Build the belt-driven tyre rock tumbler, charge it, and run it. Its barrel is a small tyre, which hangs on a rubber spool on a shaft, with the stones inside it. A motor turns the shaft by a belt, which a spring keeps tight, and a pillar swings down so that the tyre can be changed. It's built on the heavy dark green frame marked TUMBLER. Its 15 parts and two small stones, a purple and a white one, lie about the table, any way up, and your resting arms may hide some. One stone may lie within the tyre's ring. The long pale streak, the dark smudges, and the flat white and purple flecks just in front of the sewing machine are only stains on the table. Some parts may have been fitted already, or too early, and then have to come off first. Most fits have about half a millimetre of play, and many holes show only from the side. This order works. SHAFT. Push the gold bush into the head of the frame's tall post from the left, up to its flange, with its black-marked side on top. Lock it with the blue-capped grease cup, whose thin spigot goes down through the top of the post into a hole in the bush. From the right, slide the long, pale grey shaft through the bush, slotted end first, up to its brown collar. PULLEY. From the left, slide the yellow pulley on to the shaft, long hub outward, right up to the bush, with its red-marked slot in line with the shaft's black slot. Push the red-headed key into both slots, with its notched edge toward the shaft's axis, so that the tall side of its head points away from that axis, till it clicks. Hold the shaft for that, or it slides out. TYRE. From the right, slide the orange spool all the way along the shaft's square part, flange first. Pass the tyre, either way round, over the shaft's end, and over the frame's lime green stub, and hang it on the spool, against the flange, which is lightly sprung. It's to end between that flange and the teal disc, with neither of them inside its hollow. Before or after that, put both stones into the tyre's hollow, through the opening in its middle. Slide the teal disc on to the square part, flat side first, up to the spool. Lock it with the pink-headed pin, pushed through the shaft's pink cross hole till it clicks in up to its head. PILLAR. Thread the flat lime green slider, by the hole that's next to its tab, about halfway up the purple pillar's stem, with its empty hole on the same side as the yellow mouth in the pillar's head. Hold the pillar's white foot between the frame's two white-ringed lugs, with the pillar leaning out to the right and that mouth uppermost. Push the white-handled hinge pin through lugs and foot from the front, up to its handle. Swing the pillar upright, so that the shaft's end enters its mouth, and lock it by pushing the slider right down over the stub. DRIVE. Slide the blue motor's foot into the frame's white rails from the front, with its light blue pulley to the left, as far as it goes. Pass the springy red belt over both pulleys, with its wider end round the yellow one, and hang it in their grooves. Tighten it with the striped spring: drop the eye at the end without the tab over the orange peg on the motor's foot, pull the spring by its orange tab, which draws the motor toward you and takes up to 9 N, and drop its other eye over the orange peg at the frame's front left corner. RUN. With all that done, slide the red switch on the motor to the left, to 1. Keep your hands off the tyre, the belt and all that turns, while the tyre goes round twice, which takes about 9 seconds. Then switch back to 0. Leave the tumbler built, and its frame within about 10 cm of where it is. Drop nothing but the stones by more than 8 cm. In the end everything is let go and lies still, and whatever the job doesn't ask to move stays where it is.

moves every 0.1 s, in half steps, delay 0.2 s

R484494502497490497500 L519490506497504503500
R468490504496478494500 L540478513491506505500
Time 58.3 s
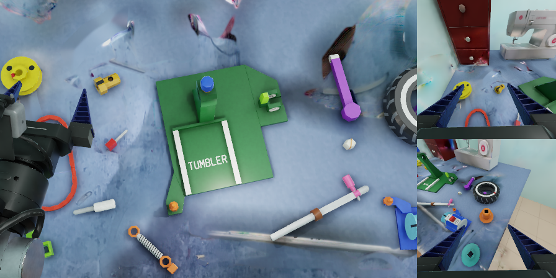C574 R631686277463559572588499547104e619606185 L444685325513526596599498487104e434680196

R450490505495464491473 L575462523488512508460
R443496502493456486473 L596456530482518512460e473508615
R442500499490448483484 L613456537476526516465e454492665
R441504495489444485500 L616462538470532524483
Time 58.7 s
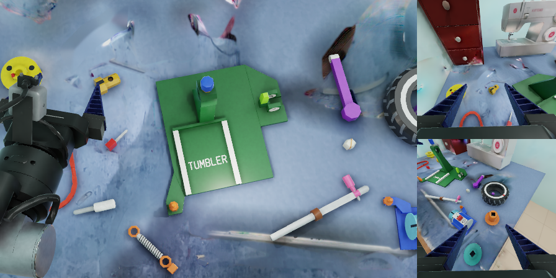C574 R622685277452565559575495566079e620603191 L457682329518539590598501480072e434680211

R452510490489444485500 L607478535463536526494
R462512488490442483500 L589488531460538528500e501418683
R473516486490442483500 L551506524457538530500e486406651
R480520485490444483500 L523516516459536530500
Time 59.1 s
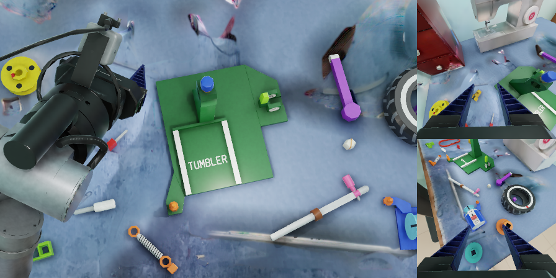C574 R612687275441575531540494591077e623599203 L479678335530565570588509454056e431672245

R487528486491454485500 L486532507457534530500
R488530488492462488500 L465542500455536529500e484412569
R491530490493472491500 L428556500456532527500e469416552
R492528494496480494500 L407566500460530528500
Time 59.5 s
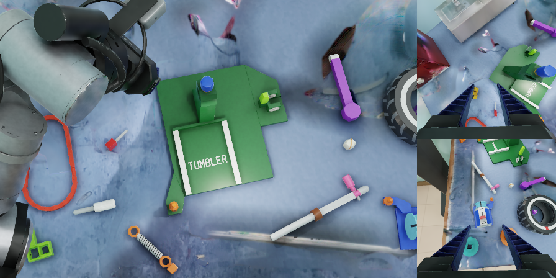C574 R608692272443582505506498600077e623596216 L479684336529589536569507428056e430655266

R495518496497492497500 L410570497466522523500
R501506498 L423564498476516516500
R501502498 L446550499485510509500e485472509
L466538499491504505500e484476506
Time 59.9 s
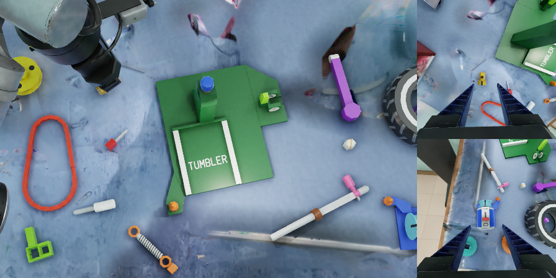C574 R607695271446584499497500600077e622594223 L462698336518598510553499415056e427644272

L480518500496502505500
L494506499
hold
hold
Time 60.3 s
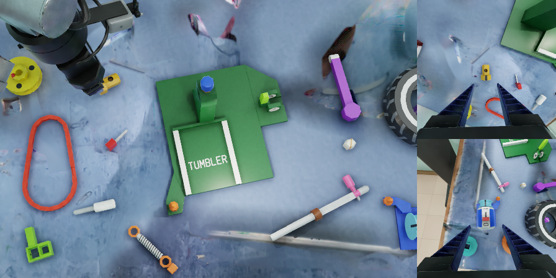C574 R607695271446584499497500600077e622594223 L457702336516599506552497414056e425641273

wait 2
R487518499
R475538498
R471544492
R475542492
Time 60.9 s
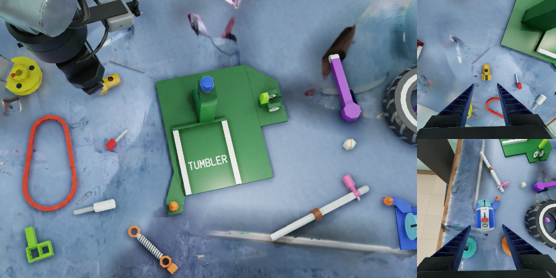C574 R605699272446584500498499600077e622594225 L457702336516599506552497414056e426641274

R481532494
R484522496
R491510496499500502460
R495504496499500502460
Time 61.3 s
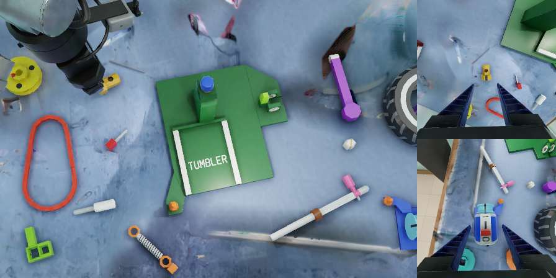C574 R601706271446584499497499600077e621594229 L457702336516599506551497414056e426641274

R498500499500500500460
R500500500500500500460
R500500500500500500460
R500500500500500500460
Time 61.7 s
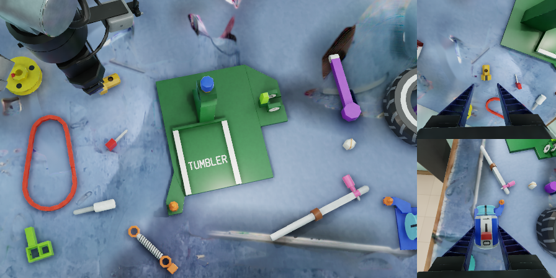C574 R600706271445584499497500600050e621594230 L457702336516599506551497414056e426641274

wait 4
R500476500
R500452500
R470432505501496503490
R445422507501492503490
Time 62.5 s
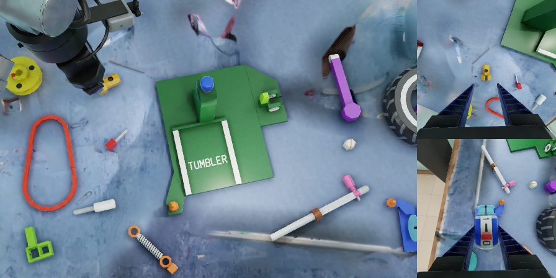C574 R602702270446584498498501600050e622594226 L457702336516599506551497414056e426641274

R399440507501490503490
R370464504502488501490
R354484497501486503490
R357496498499486502490
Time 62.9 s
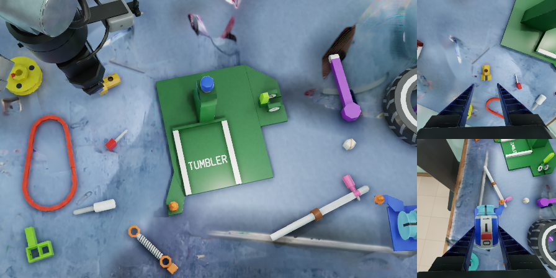C574 R585692270447585494493503600050e622594220 L457702336516599506551497414056e426641274

R360508497497488501490
R361514500499490502490
R364520499499490502490
R366522499497490501490
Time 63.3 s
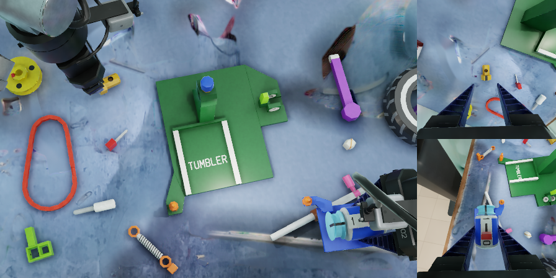C574 R556693271447584491487503599050e617590234 L457702336516599506551497414056e426641274

R367526506497492501490
R367528511497492501490
R384526518497492501490
R400524527
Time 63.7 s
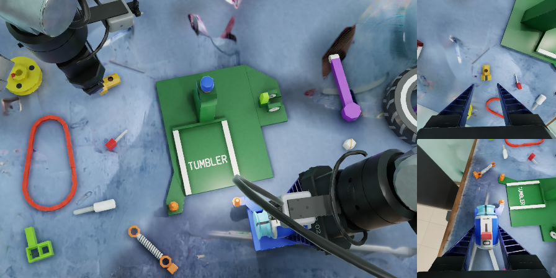C574 R528699272448584486482505598050e602587257 L457702336516599506551497414056e426641274

R430518527
R451510523
R476504516
R490500509
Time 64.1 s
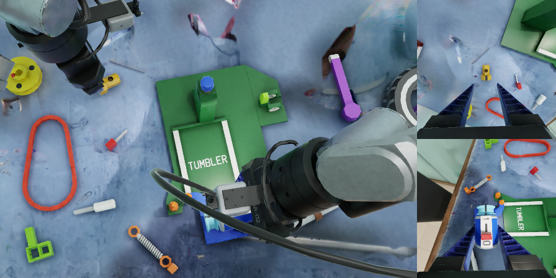C574 R513703276448584484479505598050e588589270 L457702336516599506551497414056e426641274

hold
R497498501
R497498503
R497498501
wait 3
R498498506
R497496507
R498498506
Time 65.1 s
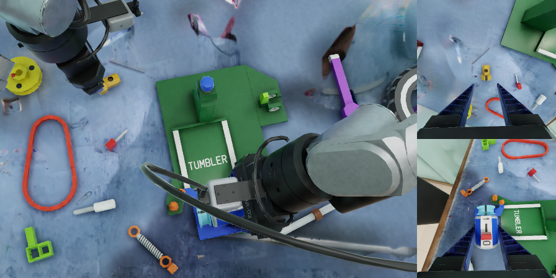C574 R512703277448584485480505598050e586590272 L457702336516599506551497414056e426641274

hold
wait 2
R502502501498498499490
R501504503
R501504503
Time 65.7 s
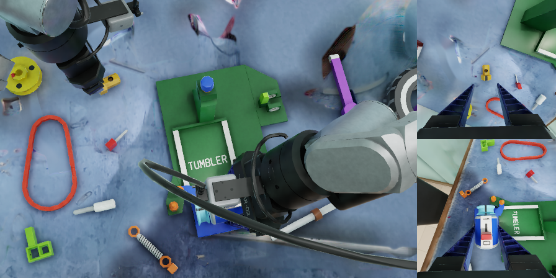C574 R512703278448584484479505598050e586590272 L457702336516599506551497414056e426641274

hold
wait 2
R501500503
R500500504499500502490
R499500508
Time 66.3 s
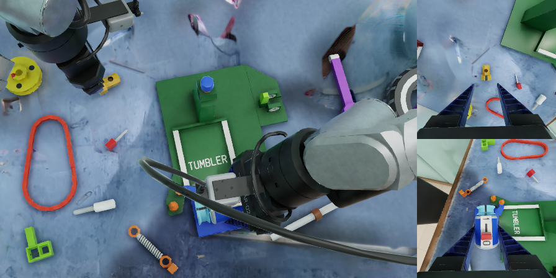C574 R512703278448584484479506598050e586591272 L457702336516599506551497414056e426641274

R499500508
R498498510
R498500510
R496500514
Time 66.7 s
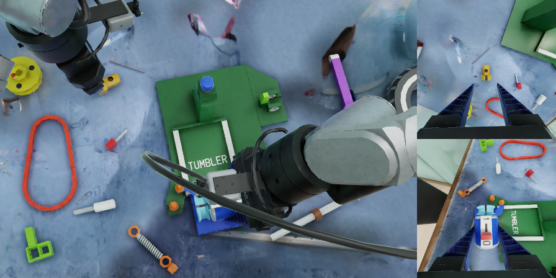C574 R512703280447583484479506598050e587592272 L457702336516599506551497414056e426641274

R496500514
R498498510
R499498508
R499498508
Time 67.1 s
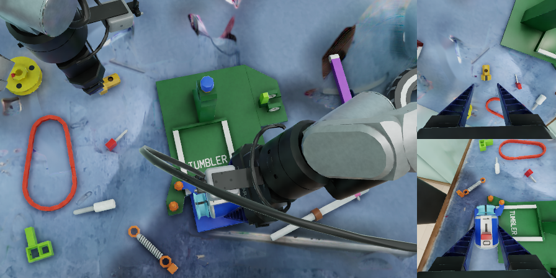C574 R511703281447583483479506597050e587593273 L457702336516599506551497414056e426641274

R499498508
R499498508
R499498508
R499498508
R499498506
R499498506
R499498506
R499498506
R499498506
R499498506
R496500514504500502506
R495500522507502503500
R495502528508502501500
R494502524508502501500
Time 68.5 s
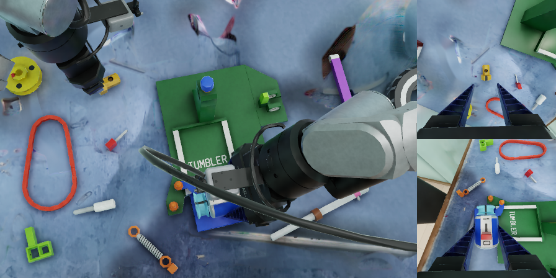C574 R511703282447583484478505597050e586593273 L457702336516599506551497414056e426641274

R494502524
R494502524
R495502528
R495502533
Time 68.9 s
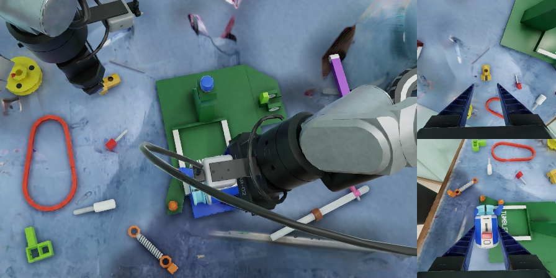C574 R509703288446583488479500598050e585594273 L457702336516599506551497414056e426641274

R495502526
R495504522
R496504516
R497504512
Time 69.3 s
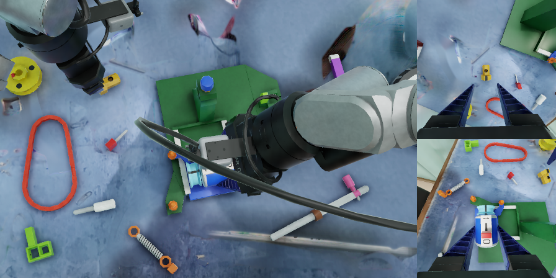C574 R508703295446583489479500598050e584597275 L457702336516599506551497414056e426641274

R499504502e504512500
R501504494e507510499
R502504490
R502504490
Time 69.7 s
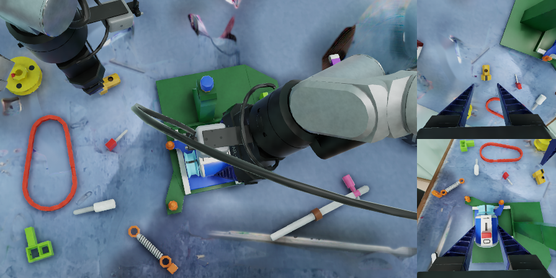C574 R507703298446583489480500598050e584598275 L457702336516599506551497414056e426641274

R502504490
R502504490
R502504490
R502504490
R502504490
R501504492
R502504494
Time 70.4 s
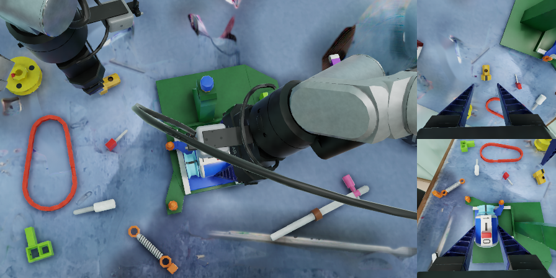C574 R507703298446583489479500598050e584599275 L457702336516599506551497414056e426641274

R502502494
R502502494
R502502494
R502502496
R502502496
R502502496
R502502496
R502502496
R502502496
R502502496
R502502496
R502502496
R502502496
R501502498500500500514
R501502498500500500512
R498500504502500501508
R497496507
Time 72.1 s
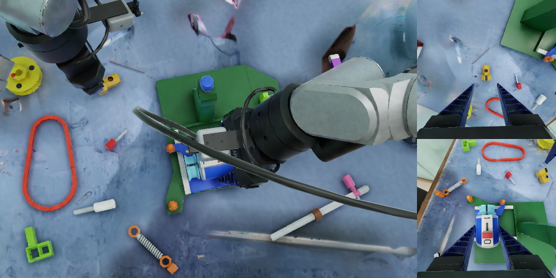C574 R508704296446583487479501598061e585599275 L457702336516599506551497414056e426641274

R497496507
R498496506
R509476508
R522458509
R531442509
R535434509
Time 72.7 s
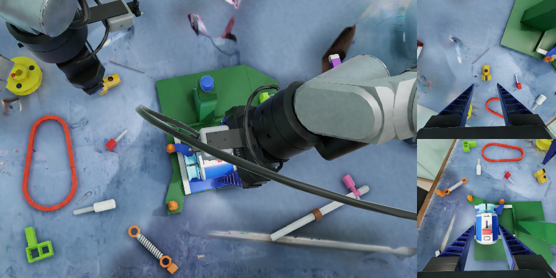C574 R510700297446583488479500598061e587597273 L457702336516599506551497414056e426641274

R528446495496522509460
R518466477492542518460
R506504455486552522460
R491526450485558526477
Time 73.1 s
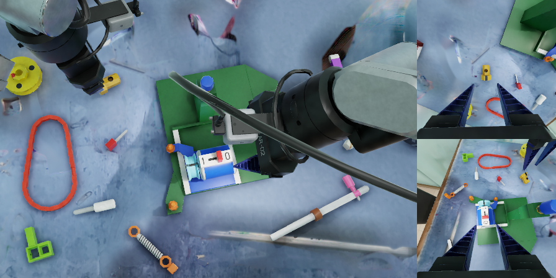C574 R516689297439579495495502600029e596593266 L457702336516599506551497414056e426641274

R481546446485554524490
R473554452486550522500
R471548470489532515500
R472540488491518507500
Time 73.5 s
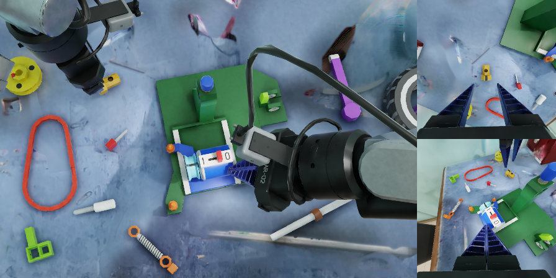C574 R512696290428567517534512593003e602596262 L457702336516599506551497414056e426641274

R481520518497508503500
R490508533
R493502543
R493500543
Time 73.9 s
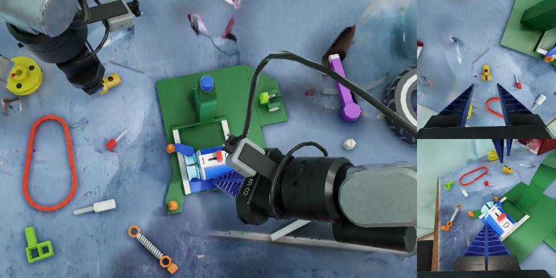C574 R508701291427566519539517590003e599601266 L457702336516599506551497414056e426641274

R494500539
R495500537
R496502531
R495502526
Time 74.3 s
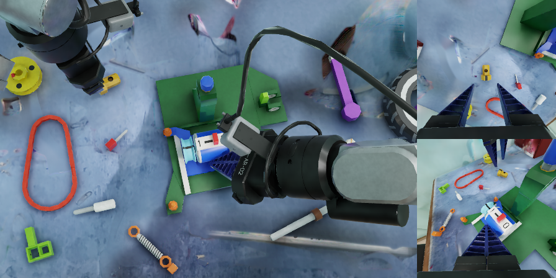C574 R506701298427566520539517590002e598603268 L457702336516599506551497414056e426641274

R498500514
R501498509
R502498510502502501505
R502498510502502501505
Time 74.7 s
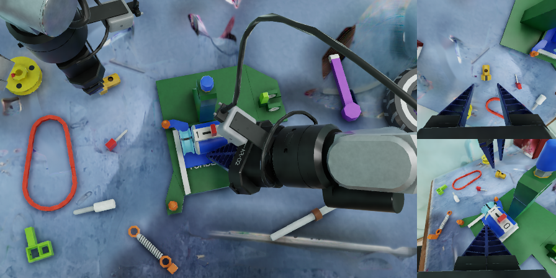C574 R505702300427566519539517590002e598604268 L457702336516599506551497414056e426641274

R502498510
R502498510
R502498510
R502498510
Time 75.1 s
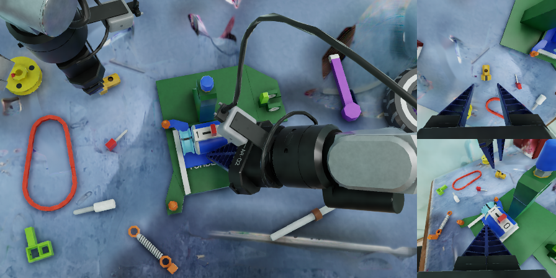C574 R505701300427566519539518590002e599604267 L457702336516599506551497414056e426641274

R502498510
R502500510
R502500510
R502498510
R502498510
R510486491506504502500
R520474474510508507500
R524458458522514516540
R521446450532520522540
R514442467535528530528
R507442488536530537509
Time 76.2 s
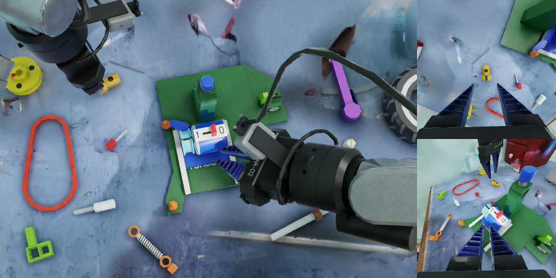C574 R510692297424552539548504588036e606605260 L457702336516599506551497414056e426641274

R509444519535532541500
R511446540534532543500
R507456560528526536500
R503470571522522529500
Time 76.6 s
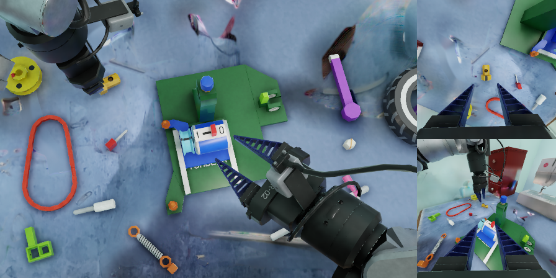C574 R512678301427514566567498574044e611617255 L457702336516599506551497414056e426641274

R498478562516516520500
R495492543508508512500
R498498521502504505500
R498502504
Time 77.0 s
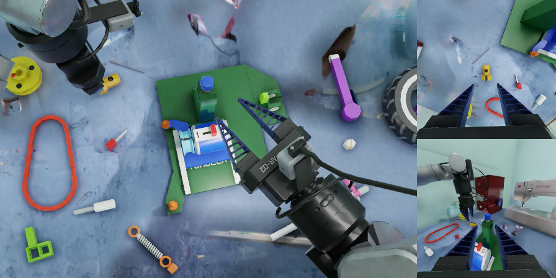C574 R512673314434495575575501566044e608627257 L457702336516599506551497414056e426641274

R497502497
R495502496
R496502494
R498502495
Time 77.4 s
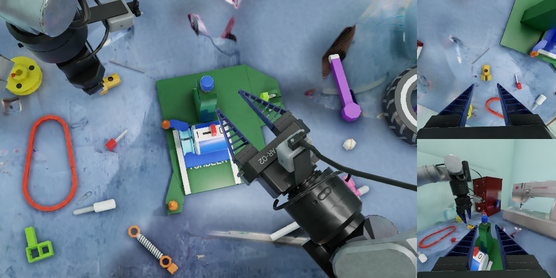C574 R512673315435495576576500565044e607628258 L457702336516599506551497414056e426641274

R497500497
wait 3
R483502515 L501522498503500503500
R468502530 L503546497507500505500
R464498539 L507556494
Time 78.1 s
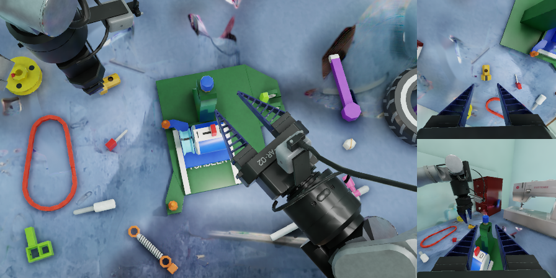C574 R511674315435495576576501565044e605629259 L457703336515599507552498414056e426642273

R468498539 L505550498
R477498529 L500538500
R484498523 L498530499e500500500
R493500512500498500460 L498516499499500502460e497494501
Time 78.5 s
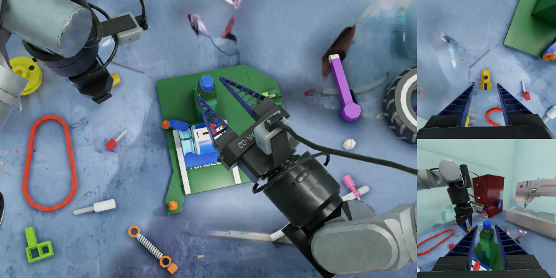C574 R504674322435495576576501565044e601631263 L459713336514599509551500414056e426645272

R498498506500498500460 L494504499499500502460
R501498503502500501470 L496498500500498500460
R501500503502500501480 L497498501500498500472
R501500503500500500480 L497500501500500500472
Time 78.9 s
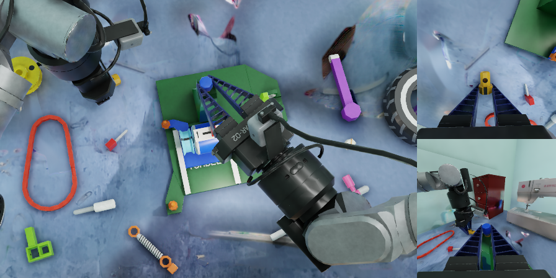C574 R503674323434495575575502566020e600631264 L459715335514599508551500414029e426645272

R501500503501500498480 L497500501500500500472
hold
hold
hold
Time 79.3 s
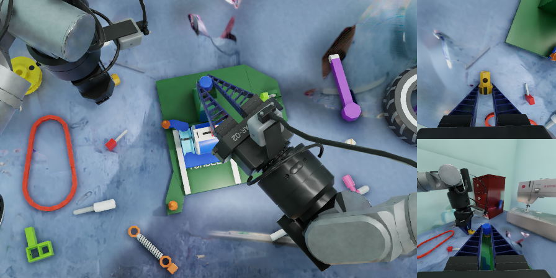C574 R503674323434495575575501566020e600630264 L459715335514599508551500414029e426645272

hold
R502488501 L500478500
R502476501 L500454500
R503472497 L525438513507510499490
R506474492498500499490 L550434519512518497490
R520486469490500493490 L587434511517530492490
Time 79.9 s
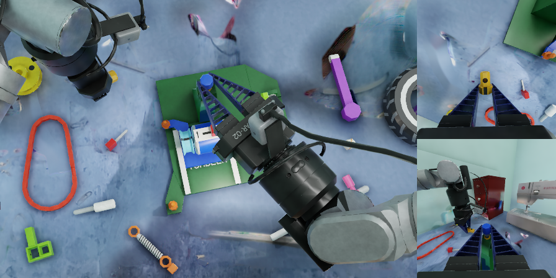C574 R504671324434495575575501566020e602627263 L460707336514599509550501414029e426643273

R535494454486498487490 L608436500520540489490
R531500452485498489490 L611448464512542488490e502492505
R523500462488498493490 L600458434505540489490e495494502
R508500475493498497490 L562466420496524494490
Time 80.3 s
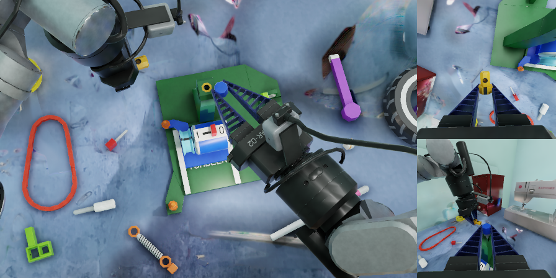C574 R510669317435505576576500565020e607621260 L479695335525596515528507404029e427641274

R502500490 L539468414487508495490
R498500495 L527474446489498495490
R497500497 L530476476493496497490e502472512
R497500497 L522486490e500472511
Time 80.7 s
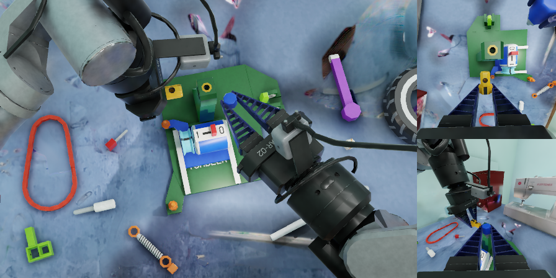C574 R512669315434509575575501566020e609618257 L489688320530595507520501402029e427640274

R497500497 L502496501
R497500497
hold
hold
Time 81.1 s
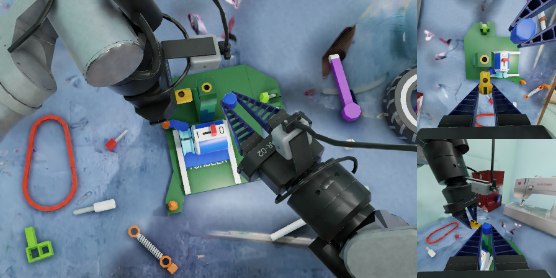C574 R511669314434509575575501566020e609618257 L492686319530595505521499402029e427637275

hold
L506500502503502499490
L514500504505504498490
L516500503505504498490
L515502500e494484504
L513502501e493480506
L505500504
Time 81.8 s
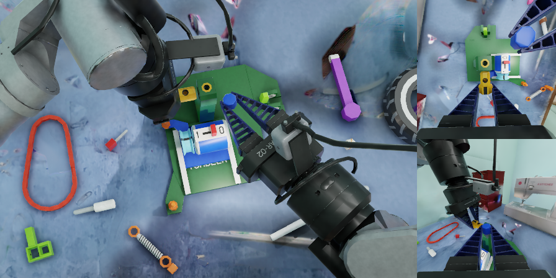C574 R511669314434509575575501566020e609618257 L495686319532594507519501402029e427636276

L510500502
L513500501
L511500500
L504500502e497492501
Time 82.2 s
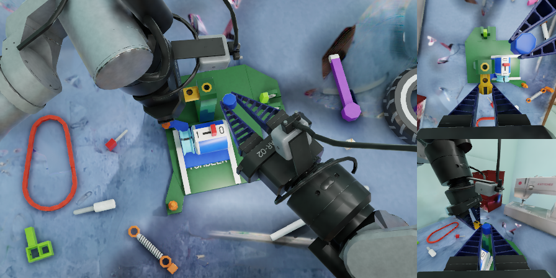C574 R511669314434509575575501566020e609618257 L496686320531595507519501402029e427634277

Le496492500
hold
hold
hold
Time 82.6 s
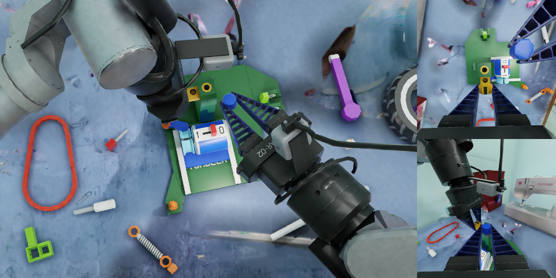C574 R511669314434509575575501566020e609618257 L497686320532595507519501402029e428633277

L510500502
L518500503
L523500503
L523500503
L518500503
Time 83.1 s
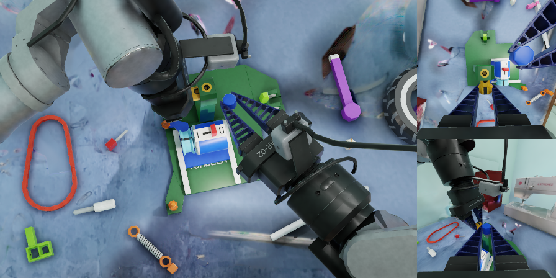C574 R511669314434509575575501566020e609618257 L499686321532595507519501402029e430633278

L514500502
L514500502e505486504
L514500502e505486504
L512500503
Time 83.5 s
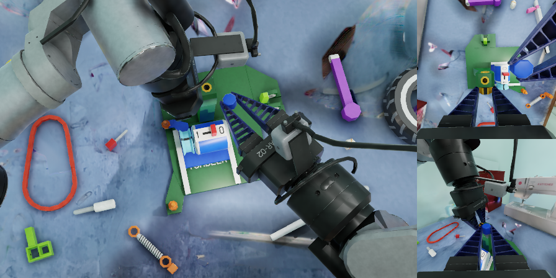C574 R511669314434509575575501566020e609618257 L502686321531595507519501402029e432632278

L513500501
L513500501
L513500501
L513500501
